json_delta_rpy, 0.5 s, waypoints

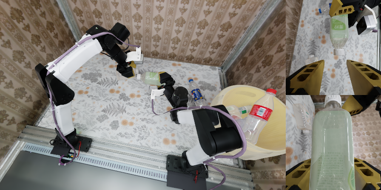R 381 -99 205, 79 60 6, -2 -8 100, 51. L 359 36 249, 12 -50 -86, -99 -13 -6, 53. Camera -92 -100 751, 53 10 -84, 19 -98 0

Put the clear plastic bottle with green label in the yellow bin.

{"right": {"position": {"x": -43.4, "y": -55.0, "z": 29.9}, "rotation": {"roll": 2.6, "pitch": 9.3, "yaw": -8.0}, "grip": 0.11}, "left": {"position": {"x": -1.1, "y": 27.9, "z": 19.1}, "rotation": {"roll": 0.0, "pitch": 1.9, "yaw": 0.8}, "grip": 1.00}}
